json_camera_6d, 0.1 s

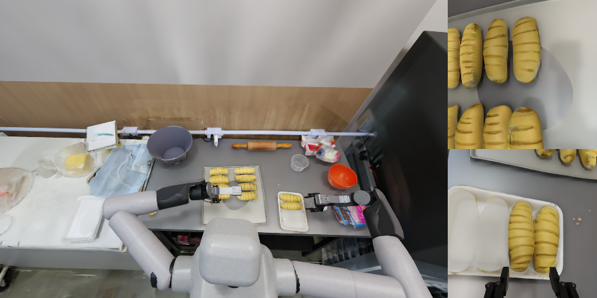R 436 280 973, -57 30 77, 3 -92 38, 49. L -28 246 1006, 24 29 92, 4 95 -31, 46. Camera 1018, 0 -62 -78
{"right": {"position": [0.436, 0.280, 0.973], "rotation": [-0.822, -0.237, -0.517, 0.027, -0.924, 0.381], "gripper": 0.049}, "left": {"position": [-0.028, 0.246, 1.006], "rotation": [0.969, -0.113, -0.221, 0.040, 0.950, -0.311], "gripper": 0.046}}

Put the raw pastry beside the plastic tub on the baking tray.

{"right": {"position": [0.426, 0.279, 0.974], "rotation": [-0.823, -0.238, -0.516, 0.030, -0.925, 0.379], "gripper": 0.049}, "left": {"position": [-0.028, 0.251, 1.014], "rotation": [0.969, -0.113, -0.220, 0.040, 0.949, -0.311], "gripper": 0.041}}
